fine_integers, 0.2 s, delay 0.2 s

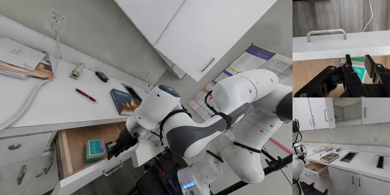R 340 421 -7, 0 -2 -100, 11 99 -2, 29. Camera 243 687 356, 46 -84 -29, -59 -53 60
33997,42082,-719,1730,31345,-339,2895

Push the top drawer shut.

29215,42468,-5419,91,30778,-2,100
